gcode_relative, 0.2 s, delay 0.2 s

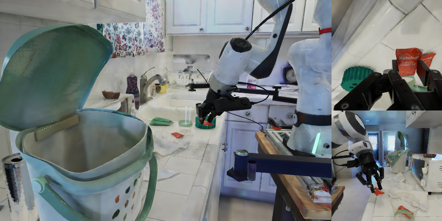R 371 -63 92, 25 -45 -86, 88 47 1, 34. Camera 435 889 374, 10 -96 -25, -99 -10 0

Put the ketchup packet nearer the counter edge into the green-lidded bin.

G91 G1 X19.4 Y15.7 Z11.8 A0.1 B-0.3 C1.3 S0.3
